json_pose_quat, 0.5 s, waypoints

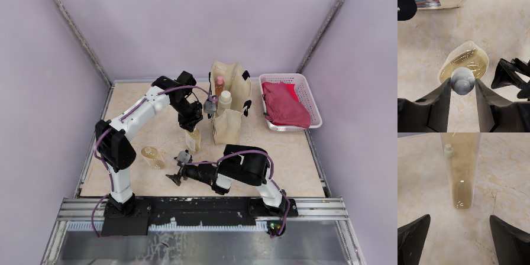R 171 124 61, 37 93 -8, 93 -37 -1, 85. L 311 28 180, -6 -47 -88, -100 -4 9, 30. Camera -111 -22 854, 50 3 -86, 0 -100 -3
{"right": {"position": [0.171, 0.124, 0.061], "rotation": [0.384, -0.610, -0.409, -0.559], "gripper": 0.085}, "left": {"position": [0.311, 0.028, 0.180], "rotation": [0.197, 0.708, -0.663, 0.144], "gripper": 0.030}}

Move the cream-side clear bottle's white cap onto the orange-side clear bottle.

{"left": {"position": [0.325, 0.092, 0.214], "rotation": [0.175, 0.754, -0.598, 0.205], "gripper": 0.000}}
